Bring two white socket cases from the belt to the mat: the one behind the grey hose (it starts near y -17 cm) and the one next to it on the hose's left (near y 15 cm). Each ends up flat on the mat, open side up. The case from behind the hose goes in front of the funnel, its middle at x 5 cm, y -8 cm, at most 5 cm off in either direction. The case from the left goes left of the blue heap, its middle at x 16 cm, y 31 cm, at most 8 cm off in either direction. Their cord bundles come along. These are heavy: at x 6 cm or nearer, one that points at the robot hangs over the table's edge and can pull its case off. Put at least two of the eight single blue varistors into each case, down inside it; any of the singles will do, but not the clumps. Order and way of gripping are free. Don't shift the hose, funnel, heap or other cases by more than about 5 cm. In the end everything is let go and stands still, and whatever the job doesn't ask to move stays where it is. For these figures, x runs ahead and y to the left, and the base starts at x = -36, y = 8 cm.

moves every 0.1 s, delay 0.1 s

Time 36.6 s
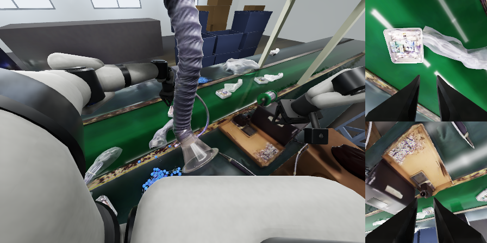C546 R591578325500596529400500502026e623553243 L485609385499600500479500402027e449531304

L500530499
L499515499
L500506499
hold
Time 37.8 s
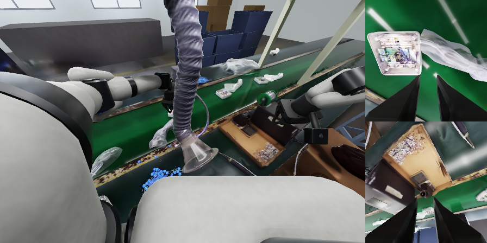C546 R591578325500596529400500502026e623553243 L484617385499600500481500402027e452538306

L503525510
L505531502
L504525498
L503517498
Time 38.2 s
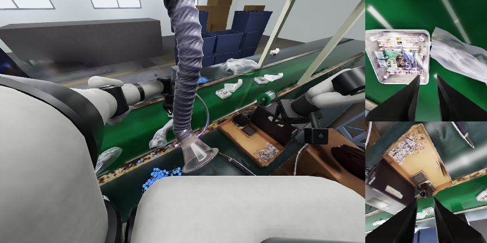C546 R591578325500596529400500502026e623553243 L485626388499600499482499402027e457542308

L502508500
L502504501
hold
hold
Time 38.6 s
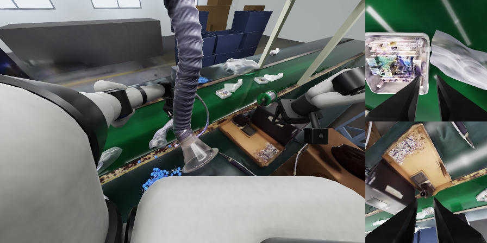C546 R591578325500596529400500502026e623553243 L485629388499600499482499402027e458545308

hold
hold
hold
L499499500500500500473
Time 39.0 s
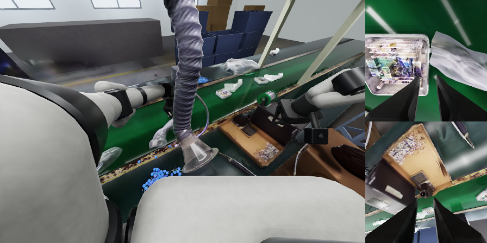C546 R591578325500596529400500502026e623553243 L485630388500600499482499402027e458545308

L499499500500500500473
L500499500500500500487
hold
hold
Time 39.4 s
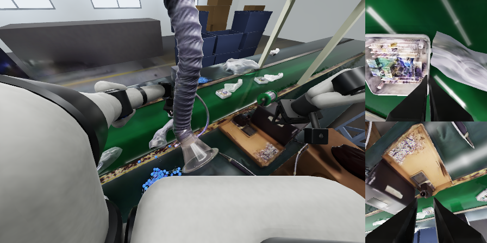C546 R591578325500596529400500502026e623553243 L485630388500600500482500402002e458545308

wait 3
L500491500
L500484500
L501468500
L500454502
L499456504
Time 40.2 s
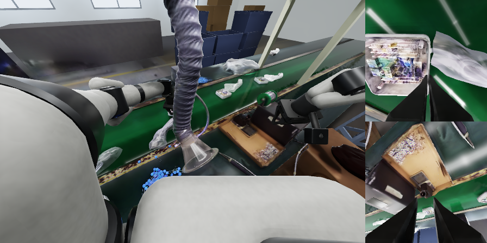C546 R591578325500596529400500502026e623553243 L486624387500600499481499402002e456542308

L498465504
L499483500
L500493500
L501497500
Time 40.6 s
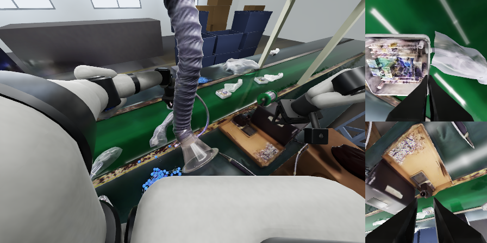C546 R591578325500596529400500502026e623553243 L485613389500600500481500402002e454536307

L501497500
L501497500
L500497500
L501497500
L501497500
L501498500
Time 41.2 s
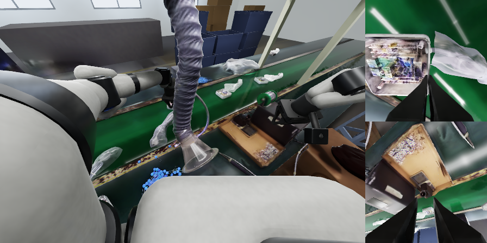C546 R591578325500596529400500502026e623553243 L485613388500600500482500402002e454536307

hold
hold
hold
L499485500
L498471500
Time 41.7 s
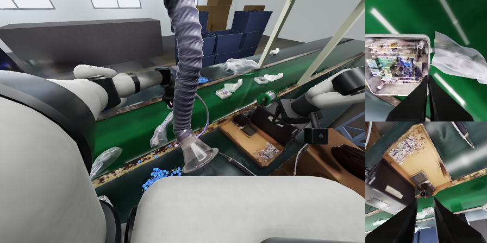C546 R591578325500596529400500502026e623553243 L486612388500600499481499402002e453534306

L490451499501502500498
L483439498501505500498
L471436496501509501498
L465439493502512501498
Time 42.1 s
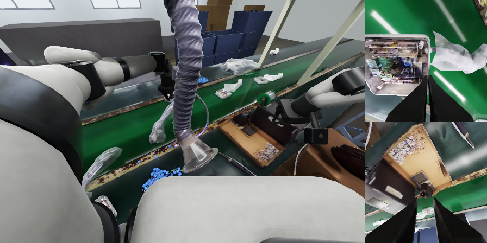C546 R591578325500596529400500502026e623553243 L482594386500600498476498403002e448526303

L462448480501509500498
L461454470501506500498
L463467457501500501498e471464454
L465479448500494501498e473464447
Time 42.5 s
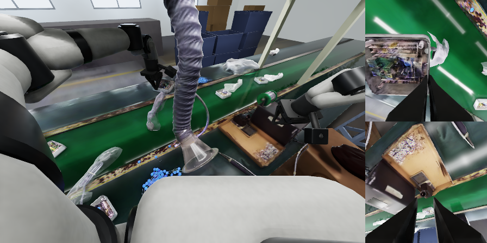C546 R591578325500596529400500502026e623553243 L469574376500600499465499406002e437514291

L473483444501493500498
L479482444503495500498
L490484446503511500498
L498487449502526499498
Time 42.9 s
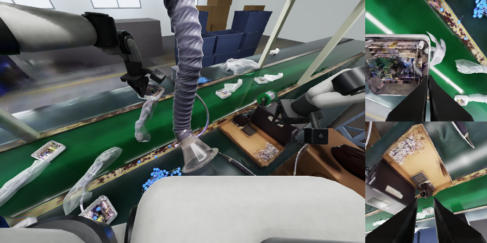C546 R591578325500596529400500502026e623553243 L460569349499600497465497406002e427502267

L504489448502533499498
L508489446502533500498
L508489451502529500498
L508491457502526500498
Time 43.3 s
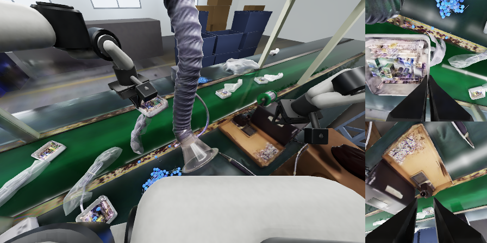C546 R591578325500596529400500502026e623553243 L463566329500600498429498429002e424500251

L504493469501519500498
L503495478501513500498
L500498490501506500498
L500499497
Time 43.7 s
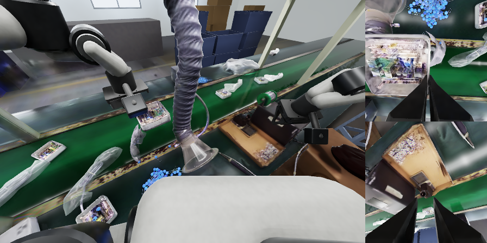C546 R591578325500596529400500502026e623553243 L466564317500600499414499449002e423499242

L498500501
hold
hold
hold
hold
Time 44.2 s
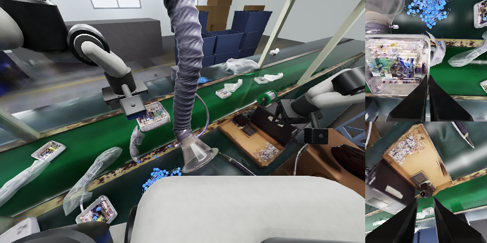C546 R591578325500596529400500502026e623553243 L466564317499600499414499449002e423499241

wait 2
B497497505
B493494510
B489491513
B486489515
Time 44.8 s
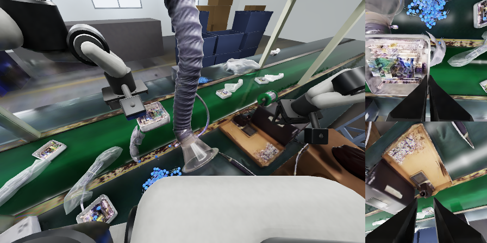C547 R586575324500596529400500501026e619550243 L460560315499600500414499448002e419496238

B485488516
B485488516
B485488516
B485488516
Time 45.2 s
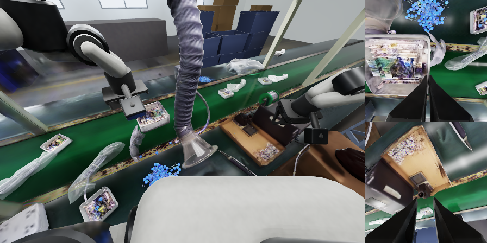C545 R587576323500596529400500502026e619551241 L461562315499600500414499449002e419497238

B485488516
B485488516
B485487516
B485487516
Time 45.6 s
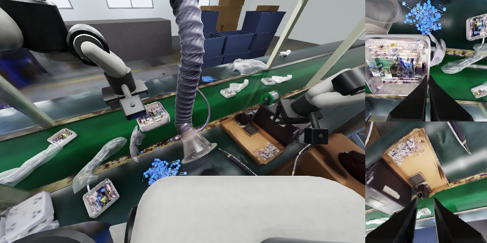C546 R588577324500596529400500500026e621551243 L462562314499600500415499448002e421498237

B485487516
B484488516
B484488516
B484488516
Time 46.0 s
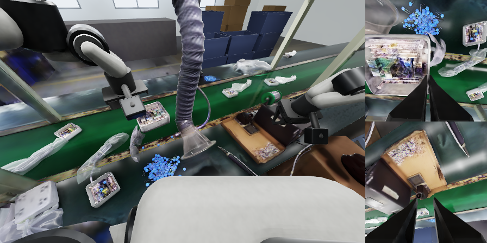C546 R591578323500596529400500501026e624553242 L465563314499600500414499449002e424499238

B485488516
B485488516
B485488516
B485488516
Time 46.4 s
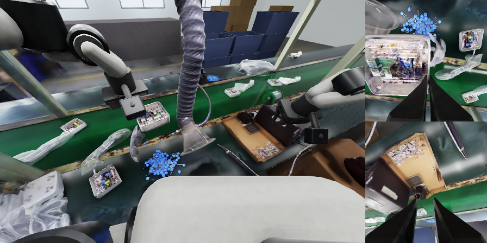C547 R590579321500596529400500501026e622554240 L464565313499600500414499449002e422500236

B484488516
B484487516
B484487516
B485487516
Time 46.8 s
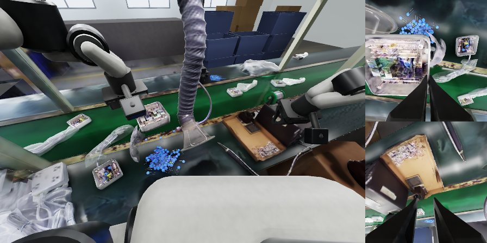C546 R591579327500596529400500501026e624554246 L466564318499600500414499449002e424500242

B485488516
B485488516
B485488516
B484488516
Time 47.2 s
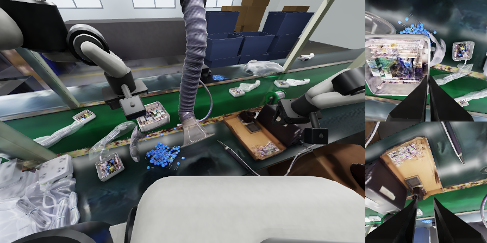C546 R589578325500596529400500501026e622553244 L463563316499600500414499449002e421499240

B484488516
B484488516
B484488516
B485488516
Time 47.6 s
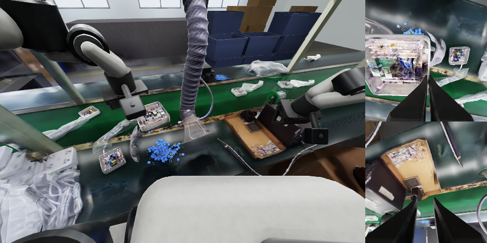C546 R587577325500596529400500501026e620552244 L462562316499600500414499448002e420498239

B485488516
B485488516
B485488517
B484488516
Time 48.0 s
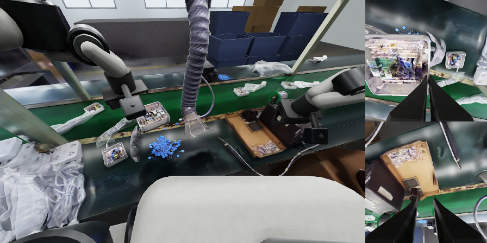C546 R587579321500596529400500501026e620554240 L462564312499600500414499449002e420500236

B488491511
B492494506
B496497503
hold
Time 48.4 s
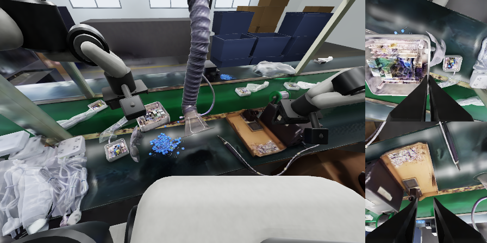C546 R590578325500596529400500501026e623552244 L464563316499600500414499448002e423499239

hold
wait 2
L498499487500502500498
L496500473500503500498
L495501454500505500498
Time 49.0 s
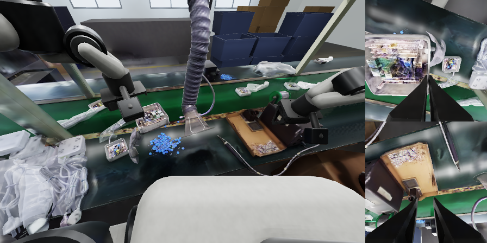C546 R590578325500596529400500501026e623552244 L463564313500600499414499449002e423499236

L494500443500507501498
L514510461501505501498
L533520484
L549527502
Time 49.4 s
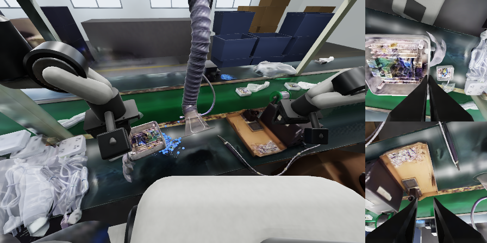C546 R589578325500596529400500501026e623552244 L465567296499600499411499455002e424502222

L551529510
L549534512
L548539508499503500498
L541547505497502501498e517493571
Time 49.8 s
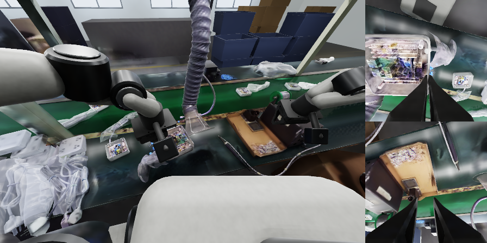C546 R590578325500596529400500501026e623552244 L486582302499600501411499455002e424500245

L540547507e524496572
L531546513
L530549514
L521554509
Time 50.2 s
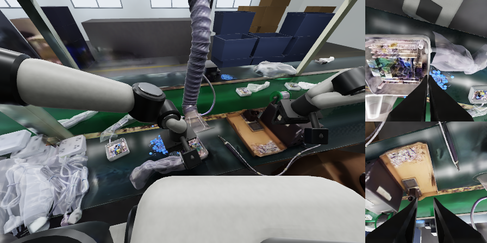C546 R590578325500596529400500501026e623552244 L500602307499600501410499456002e431503271

L518552508
L512546510
L507542512
L505531507
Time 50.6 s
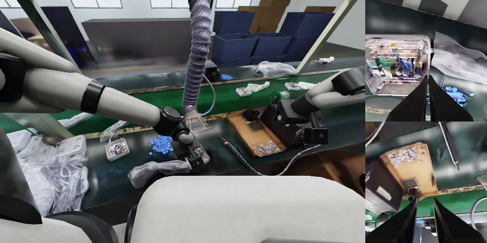C546 R590578325500596529400500501026e623552244 L504621312499600500410499457002e437514287

L504522503
L503511499
L501505500
hold
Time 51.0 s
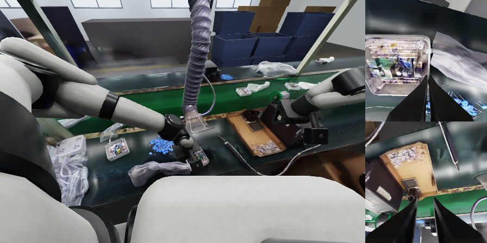C546 R590578325500596529400500501026e623552244 L505627313499600499410499457002e439520291

hold
hold
hold
hold
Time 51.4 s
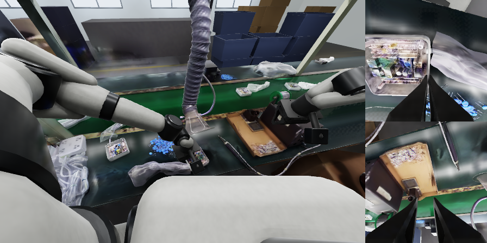C546 R590578325500596529400500501026e623552244 L505627313499600499410499457002e439520291

hold
L501498500500500500525
L501497500500500500525
L500484496500500500519
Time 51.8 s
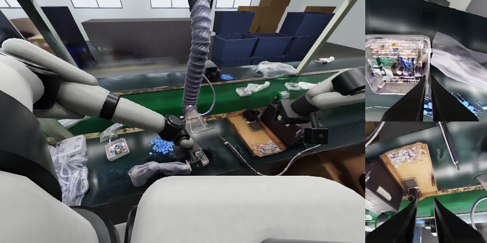C546 R590578325500596529400500501026e623552244 L505627313499600499410499457024e438518290

L500472492
L476474491500506500500
L452483493500511500500
L439493503500495501500
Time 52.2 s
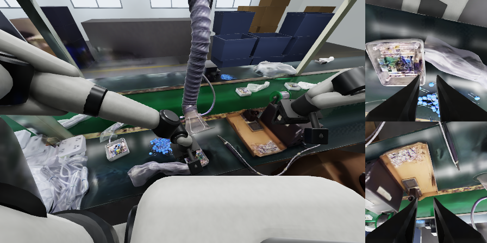C546 R590578325500596529400500501026e623552244 L497620308500600499406499466026e434513283

L444496513501479501500
L445499522501467501500
L444501522500461500500
L446504522500460500500
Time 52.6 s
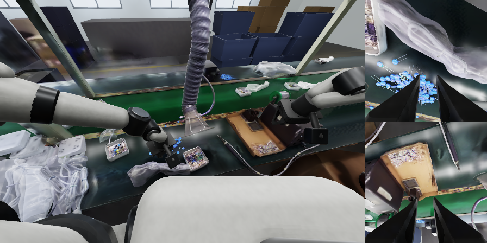C546 R590578325500596529400500501026e623552244 L474619315499600499427499432026e426509271

L452505519500462500500
L471517510499478500500
L488528503499494499500
L500526497
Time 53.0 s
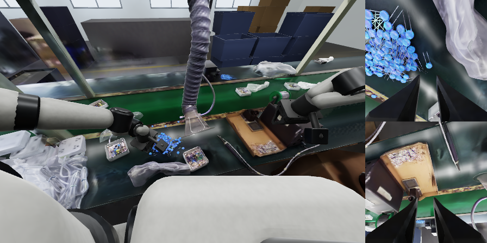C546 R590578325500596529400500501026e623552244 L460626321499600500455499411026e423512268

L502518497
L502509499
L500504501
hold
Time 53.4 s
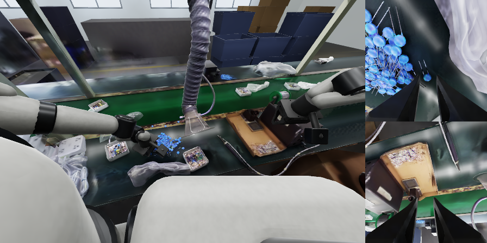C546 R590578325500596529400500501026e623552244 L461631320500600499454499411026e423516271

hold
hold
hold
L500500500500500501481
L500500500500500501481
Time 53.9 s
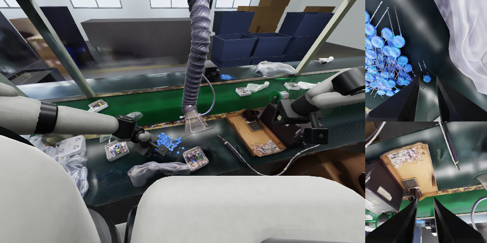C546 R590578325500596529400500501026e623552244 L461631320499600499454499411016e423516272

L500499500500500500491
hold
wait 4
L501487500
L501476500
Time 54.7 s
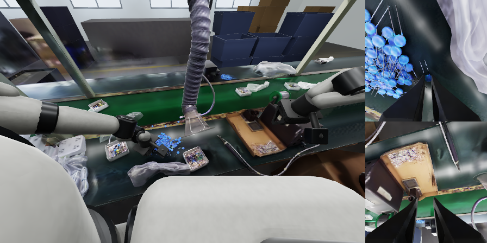C546 R590578325500596529400500501026e623552244 L461631320499600499454499411010e424516271

L510466497501506500500
L519465492500512499500
L534477486500524499500
L540491483500531500500
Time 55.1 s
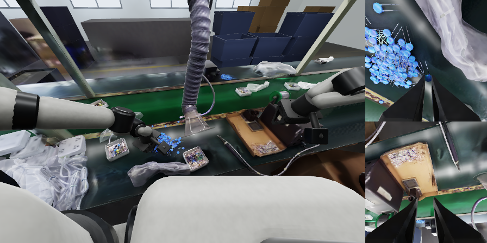C546 R590578325500596529400500501026e623552244 L466620319500600500443500418010e424510267

L547498479499534500500
L550499478499535500500
L550497485500531500500
L551498488500527500500
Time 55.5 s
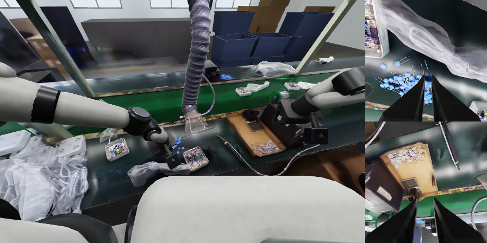C546 R590578325500596529400500501026e623552244 L484619312500600500413499451010e429510274

L558497497500516500500
L566497503500507500500
L555508503
L538519501e521529531
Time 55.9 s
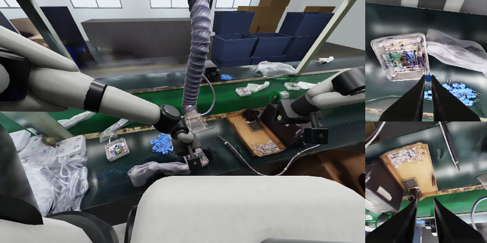C546 R590578325500596529400500501026e623552244 L511618313501600502404501470010e438515289

L515524500e510526518
L505521499
L500511500
L499504501
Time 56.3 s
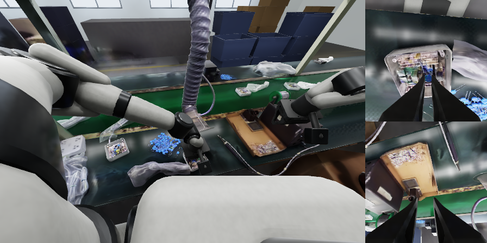C546 R590578325500596529400500501026e623552244 L514626313499600500405499470010e442522295

hold
hold
hold
L500498501500500500518
L500497501500500500518
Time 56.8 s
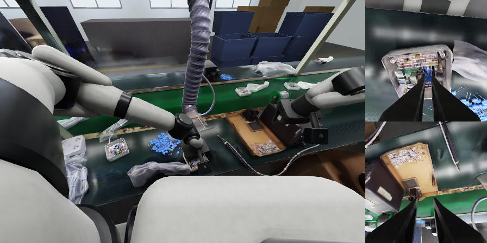C546 R590578325500596529400500501026e623552244 L514626313499600500405499469012e442523295

L498484499500500500512
L496472496
L473475494500501500500
L448486493500502500500
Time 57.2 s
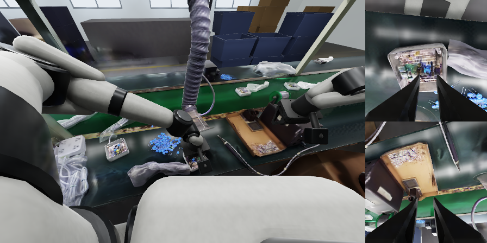C546 R590578325500596529400500501026e623552244 L511619311500600500404500471027e439518290

L436497507500501501500
L443497523501501500500
L461498547
L474499559501501500500
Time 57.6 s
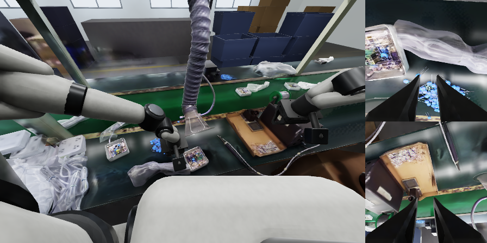C546 R589578325500596529400500501026e623552244 L487619318498600499404498472027e432513282

L485499564500502499500
L488503556498503499500
L488504556499503499500
L488503557499503499500
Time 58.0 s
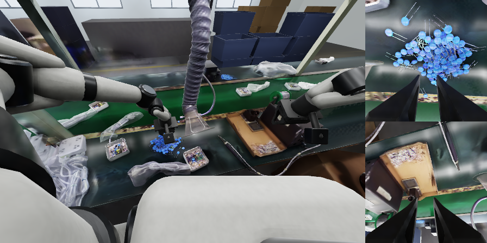C546 R590578325500596529400500501026e623552244 L480619342498600501403499474027e435518288

L489504556499503500500
L489506555499503500500e525532529
L496520531e519532521
L501535507
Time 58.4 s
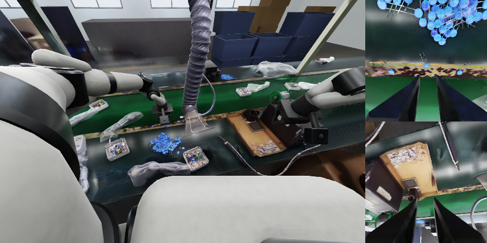C546 R590578325500596529400500501026e623552244 L474620369499600503403499476027e444529299

L503534493497501500500
L503519496
L502505502
L501502503
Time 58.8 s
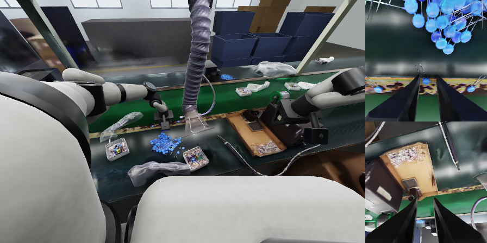C546 R590578325500596529400500501026e623552244 L474631366498600499402498478027e446535302

hold
hold
hold
hold
L501499500500500499480
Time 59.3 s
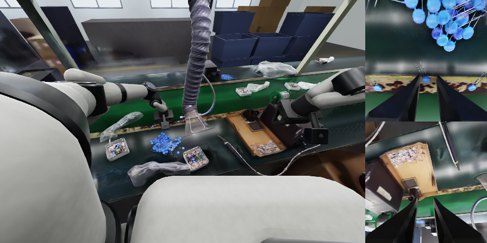C546 R590578325500596529400500501026e623552244 L474631366498600500403498478027e447536302

L500499500500500499480
L499500499500501500492
L498499500
hold
